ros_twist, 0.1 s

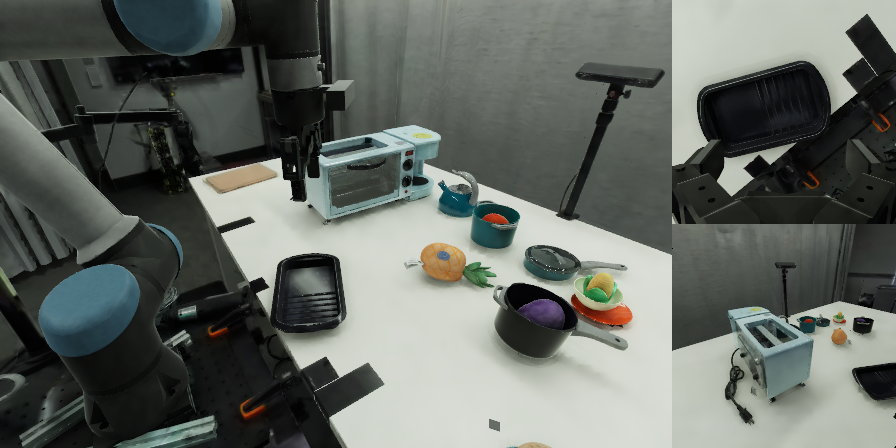R 344 -10 294, 2 2 -100, -68 -74 -2, 85. Camera 121 -479 512, 44 75 -50, 85 -53 -5

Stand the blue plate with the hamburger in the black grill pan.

twist: {linear: {x: 0.152, y: -0.236, z: -0.154}, angular: {x: 0.31, y: -0.34, z: -0.61}}
gripper: {position: 0.085}
